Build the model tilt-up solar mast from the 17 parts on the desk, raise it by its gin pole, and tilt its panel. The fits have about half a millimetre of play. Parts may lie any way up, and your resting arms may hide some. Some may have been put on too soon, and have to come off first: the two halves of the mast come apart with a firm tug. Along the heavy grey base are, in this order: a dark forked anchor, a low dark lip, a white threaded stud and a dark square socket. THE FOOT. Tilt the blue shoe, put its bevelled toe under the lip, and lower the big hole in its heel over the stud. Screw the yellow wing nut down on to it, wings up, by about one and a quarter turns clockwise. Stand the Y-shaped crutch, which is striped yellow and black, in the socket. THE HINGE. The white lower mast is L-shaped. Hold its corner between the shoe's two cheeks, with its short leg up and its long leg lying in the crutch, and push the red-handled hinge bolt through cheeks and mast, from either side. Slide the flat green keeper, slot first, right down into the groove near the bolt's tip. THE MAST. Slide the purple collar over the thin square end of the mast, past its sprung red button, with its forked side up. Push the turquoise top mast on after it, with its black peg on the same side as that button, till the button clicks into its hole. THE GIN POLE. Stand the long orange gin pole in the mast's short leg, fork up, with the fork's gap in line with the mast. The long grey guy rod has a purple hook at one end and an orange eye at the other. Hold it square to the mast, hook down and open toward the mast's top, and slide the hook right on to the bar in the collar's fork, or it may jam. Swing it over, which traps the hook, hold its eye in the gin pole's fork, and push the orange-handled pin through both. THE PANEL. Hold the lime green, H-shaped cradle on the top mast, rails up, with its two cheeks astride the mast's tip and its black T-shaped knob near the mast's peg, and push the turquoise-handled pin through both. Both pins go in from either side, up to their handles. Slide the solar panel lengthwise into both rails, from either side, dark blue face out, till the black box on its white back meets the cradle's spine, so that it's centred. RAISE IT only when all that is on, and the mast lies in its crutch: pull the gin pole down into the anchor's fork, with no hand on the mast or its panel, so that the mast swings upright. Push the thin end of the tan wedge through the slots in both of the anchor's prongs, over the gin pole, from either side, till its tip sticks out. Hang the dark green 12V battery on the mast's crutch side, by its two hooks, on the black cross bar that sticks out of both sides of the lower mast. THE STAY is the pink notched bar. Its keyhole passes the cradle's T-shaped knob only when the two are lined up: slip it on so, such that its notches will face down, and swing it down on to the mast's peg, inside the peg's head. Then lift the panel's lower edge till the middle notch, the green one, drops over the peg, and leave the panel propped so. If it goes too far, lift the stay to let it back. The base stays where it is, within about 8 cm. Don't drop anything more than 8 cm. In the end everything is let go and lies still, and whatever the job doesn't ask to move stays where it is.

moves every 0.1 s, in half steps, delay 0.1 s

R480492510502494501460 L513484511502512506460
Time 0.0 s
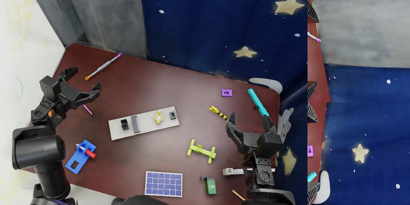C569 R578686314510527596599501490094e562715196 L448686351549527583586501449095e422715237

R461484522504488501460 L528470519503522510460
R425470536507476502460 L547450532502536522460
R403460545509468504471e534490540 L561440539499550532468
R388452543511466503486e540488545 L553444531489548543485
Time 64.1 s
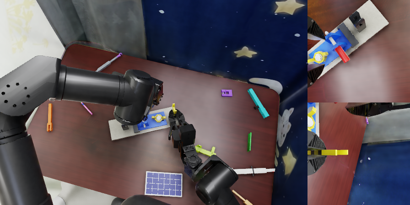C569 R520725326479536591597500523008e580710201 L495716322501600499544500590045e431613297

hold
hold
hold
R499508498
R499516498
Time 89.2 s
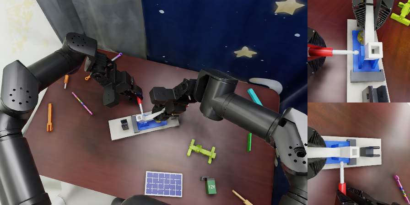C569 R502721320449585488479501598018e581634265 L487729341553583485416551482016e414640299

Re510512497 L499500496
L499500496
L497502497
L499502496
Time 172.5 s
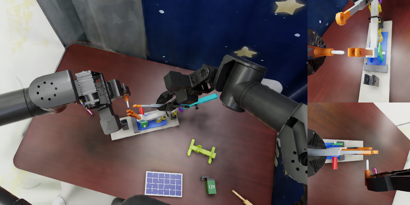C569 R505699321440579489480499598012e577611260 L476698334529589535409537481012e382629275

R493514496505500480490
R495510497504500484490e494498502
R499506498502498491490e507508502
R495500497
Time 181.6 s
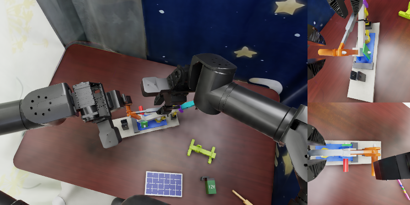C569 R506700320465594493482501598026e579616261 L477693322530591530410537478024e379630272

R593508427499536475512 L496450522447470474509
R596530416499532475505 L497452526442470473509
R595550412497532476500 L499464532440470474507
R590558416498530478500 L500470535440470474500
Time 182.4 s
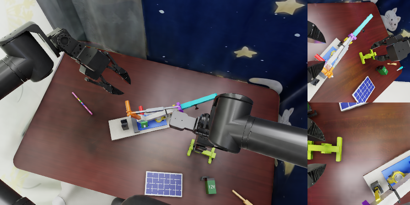C569 R541716292496600501532500595040e593611250 L479677331566570473446519418032e385631280

R513522488498508494500 L508500541436470475500
R503508495 L510502541436472475500
L514506535438472474500
L516510535438472474500
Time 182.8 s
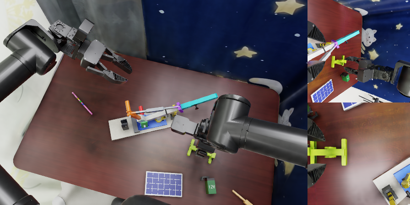C569 R544720290500600500537500593040e593614252 L481674339585538463466487407032e391637285

L520512532436472475500
L523512529436472473500
L523514522441474475500e502550499
L525518516445478476500e496550495
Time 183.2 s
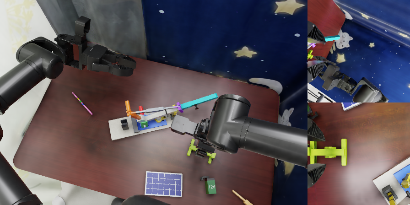C569 R544720290500600500537500593040e593614252 L486674346596503474478451416032e394644288

L519510507461484480500
L514514498474490489500
L506502498486496496500
L501504496
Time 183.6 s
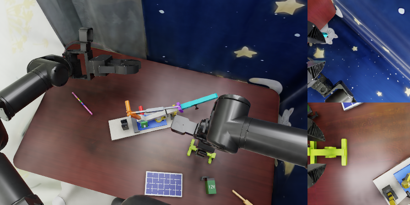C569 R544720290500600500537500593040e593614252 L490676348598486486480433428032e393650287

hold
hold
hold
R500520500
R500540500
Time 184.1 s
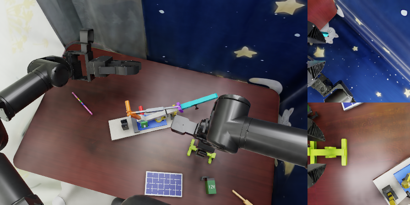C569 R544721290500600500537500593040e593615252 L490676348598486486480432429032e393650287

R501554498
R501556498
R501544498
R501528498
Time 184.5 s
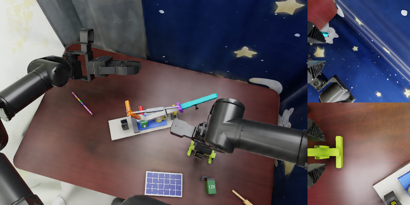C569 R544731289500600500537500593040e593620255 L490676348598486486480432429032e393650287

R501512502500500500460
R501504502500500500460
R501500502500500500470
R500502500500500500476
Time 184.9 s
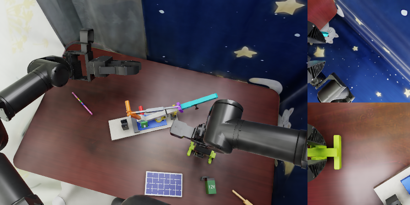C569 R544733289500600500537500593024e592621255 L490676348598486486480432429032e393650287

R500502500500500500476
R500502500500500500476
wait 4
R497478503497502505490 L499500502
R495454506495506510490 L499502502
R487418527484516525490
R474396541476524538490
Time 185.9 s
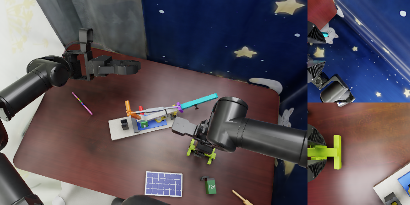C569 R542727289493600493540509591024e594619253 L489676348598486486480432429032e393650287

R469382567478530546490
R462380576478530552490
R456384586482532553490
R453390591486534552490
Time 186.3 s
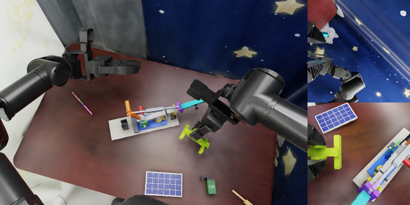C569 R535704301456588480548542577024e596616251 L490676348598486486480432429032e393650287

R446398593489532555490
R445402597493532556490
R442410602500534558490
R439416605505534559490
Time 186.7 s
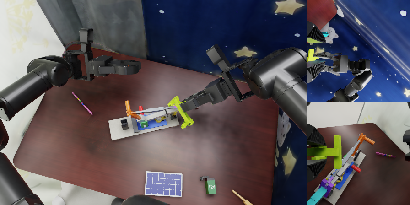C569 R523683320421561489542566563024e594622254 L490676348598486486480432429032e393650287

R440434603513534561490e507556510
R440444603520536561490
R455472582524534553490
R460490564528530548490
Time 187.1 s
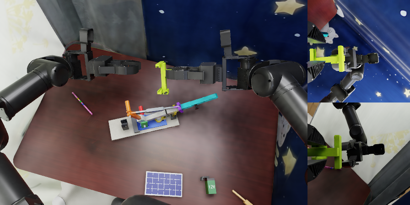C569 R510669342404521517527573563024e595634256 L490676348598486486480432429032e393650287

R473502535521520536490
R482508516515512523490
R494500508509506510490
hold
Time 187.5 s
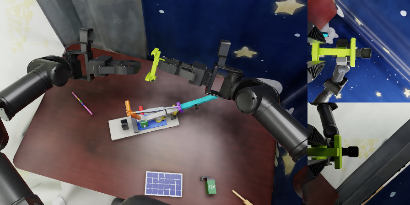C569 R506670350405496532521568570024e596648255 L490676348598486486480432429033e393650287

R500492500
R500492500
R500492500
R502494499
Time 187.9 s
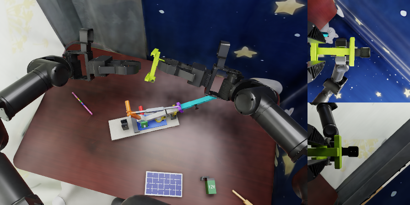C569 R505670350405496532520568570024e596648255 L490676348598486486480432429033e393650287

hold
hold
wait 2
L518496499502498499500
L538492495
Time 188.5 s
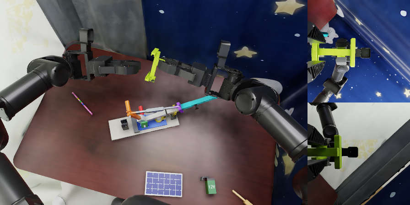C569 R506670350405496532520568570024e597648255 L490676348598486486481432429033e394650287

L551490489
L554488491
L541492492
L527494494
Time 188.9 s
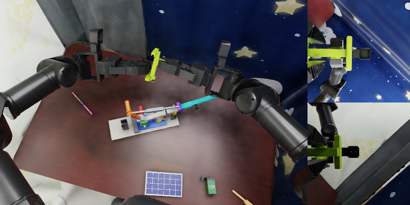C569 R506670350405496532520568570024e597648255 L499675347598486487481433429033e395651289

L512496499500498500467
L506498498500498500467
L500498500500500500476
L500498500500500500486
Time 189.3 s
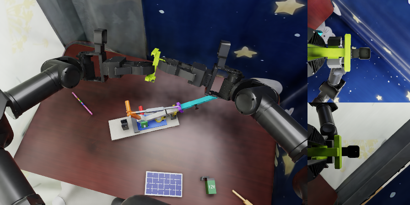C569 R506670349405496532520568570024e597648255 L502674346598486487481433428016e396651289

L500498500500500500485
L498498501500500500485
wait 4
R500500500500502500514
R500500500500502500514
R500500500500500500511
R498502501500500500505
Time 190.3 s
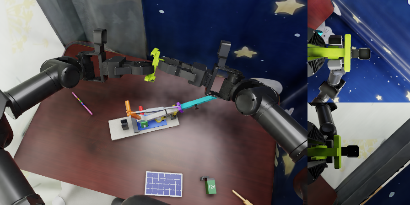C569 R506669350405496532521568570034e597648254 L502674346598486487481433429016e396651289

hold
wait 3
R513502494
R526502490
R533502491
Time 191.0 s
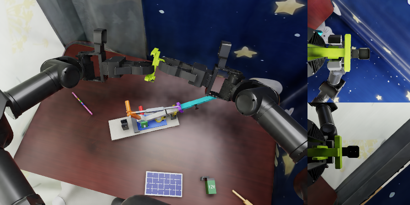C569 R507669349405495532521568570036e598648254 L502674346598486487481433429016e396651289

R528504490
R515502494
R506500498
R502500499
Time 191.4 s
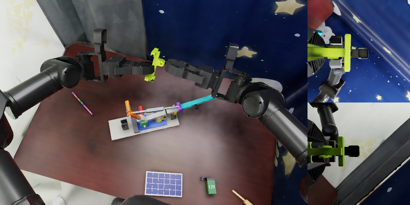C569 R511670348406495533521568570036e600648252 L502674346598486487481433429016e396651289

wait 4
R523506500495496491493
R544510500489492482493
R564512492485488471494
R571520479483484463500
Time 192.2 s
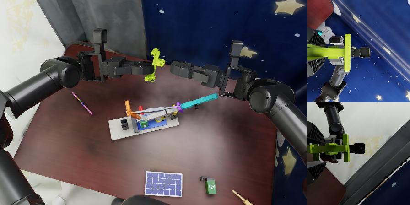C569 R517672346404506527524570567031e600643252 L502674346598486487481433429016e396650289

R568520468484484461500 L512504497505502511490
R563524459486484460500 L521508494510504520490
R557526446486484460500 L547506484516510535490
R554528441486484458500 L571514478522512548490
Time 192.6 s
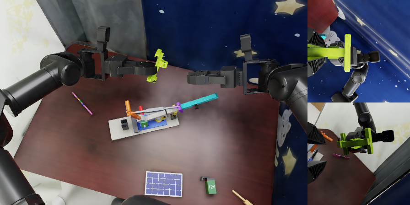C569 R531678338408536512536570562029e599631252 L505676346599499484488435425016e398647290

R548528434486482460500 L599510467528516552490
R543530431487484462500 L612516461529516556490
R540532424488482460500 L617524460529518556490e605448540
R544534421488482460500 L614530463529518556490e631454535
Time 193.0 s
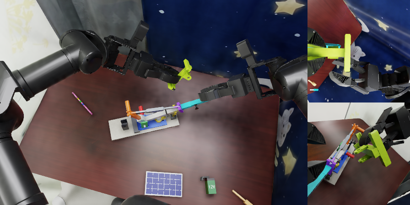C569 R541685324422563497548563561029e599621250 L525682339588542479504448414016e412635297

R543536412490480457500 L602534472525514551490
R547542403488478451500 L588536479524512547490
R549544394487478449500 L552534493518508534490
R549548388489476449500 L529526498511506522490
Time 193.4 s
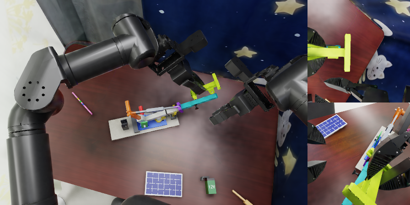C569 R552694305449584481559550564029e599613245 L545690333565574481509467406016e438627301

R550548384489474449500 L506514507505500511490
R552548385490474451500 L502504501
R550550386491474453500 L499500502
R548550384491474455500e468464505 L498500501
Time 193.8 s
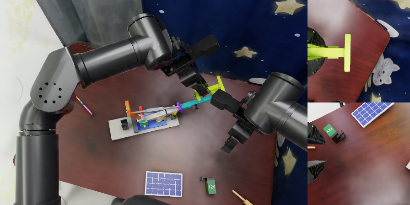C569 R563704282488595470563531572029e598606243 L548692333559579483510472405016e446625301

R547546389492474459500e459462510
R554542393493476460500 Le501510502
R550542392494476464500 Le501512502
R547540395495476468500e451480525
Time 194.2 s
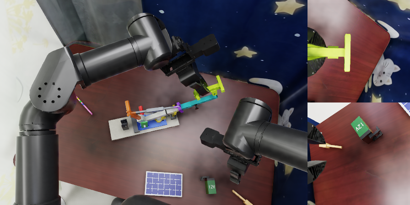C569 R574714260523592467556515581029e591601245 L547692333559579483511472405016e446625301

R547540391496476472500e446482528
R555538388500476471500
R549534390499478475500
R545532395498480480500
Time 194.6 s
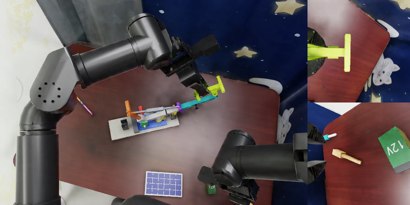C569 R583723239547585475543503590029e582600251 L547692333559579483511471405016e445626301

R531522420500486485500e499548532
R520514438497492490500e516548520
R508510469
R500502485
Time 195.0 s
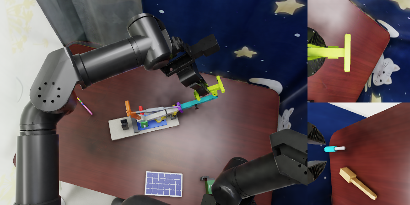C569 R589727226557580480534499594029e581607256 L547692333559579483511471405016e445626301

hold
hold
R508518493
R520534490499498498500
R529542485
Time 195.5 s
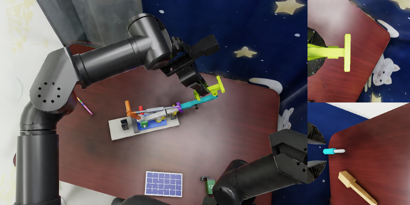C569 R591729224557580480534499594029e582610257 L547692333559579483511471405016e445626301

R531544485e551562496
R523534487e554554486
R513524488
R506510498500500500470
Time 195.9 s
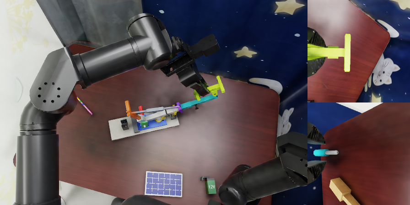C569 R596737222558579480533499594029e589620257 L547692333559579483511471405016e445626301

R501504498500500500470
R500502500500500500480
R500502500500500500488
R500502500500500500488
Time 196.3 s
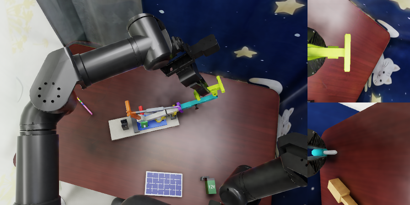C569 R597737222558579480533499594012e590620257 L547692333559579483511471405016e445626301

R500502500500500500488
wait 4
R498484509500496500490
R496468516500490500490
R488460558500472500490
R482462589500458500490
R475470615502454501490e467476509
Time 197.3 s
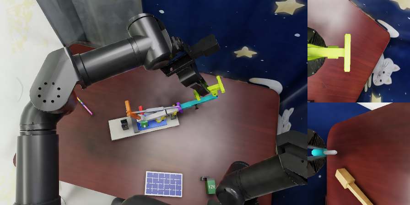C569 R596731229561579488520500598012e586616257 L547692333559579483511471405016e445626301

R472474618500458500490e474482505
R470482619502464501490
R470486613502468501490
R474492597501472502490e471476502
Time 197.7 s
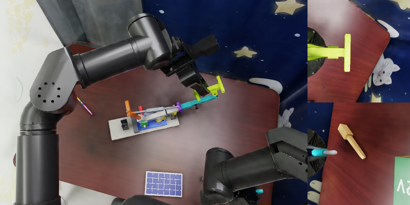C569 R591727253562579506490500600012e581612259 L547692333559579483511471405016e445626301

R475494586501476502490e457462502
R483490586499474498490
R482494590499472498490
R480498604499468498490
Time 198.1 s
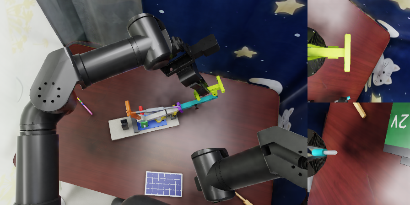C569 R585726273558580518471500596012e574606259 L547692333559579483511471405016e445626301

R480500618501466498490
R482504626501462498490e475490501
R481510628501458498490e491504505
R485522606500458500490
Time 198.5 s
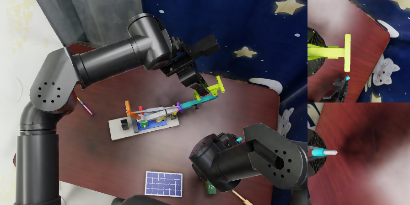C569 R579727298551579534444500583012e566602259 L547692333559579483511471405016e445626301

R488528589499456498490
R499536548501476498490
R504544513e532550518
R499536498e543544511
